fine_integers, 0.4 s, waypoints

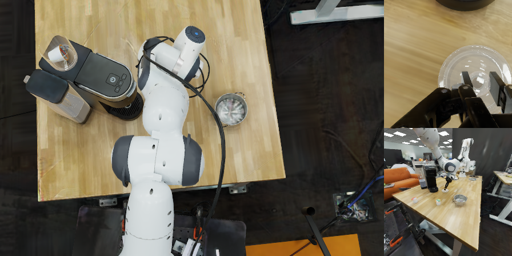R 658 58 33, -19 33 -92, 86 51 0, 28. Camera 192 -96 1471, 21 2 -98, 10 -100 0
65771,5766,3307,-13811,-24248,-2779,2758

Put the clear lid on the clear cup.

65664,5885,8505,-13909,-24208,-2785,27
